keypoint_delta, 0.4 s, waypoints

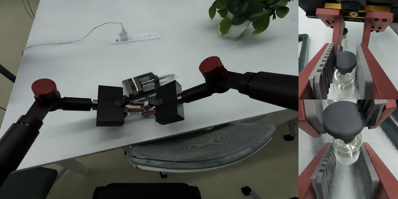R -3 517 253, -74 67 3, 4 0 100, 20. L -19 480 252, 94 31 13, 13 0 -99, 18. Camera 533, 2 86 51, 100 -2 0

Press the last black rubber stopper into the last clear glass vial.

R500500500501500505500500496 L499503500498500514501500488
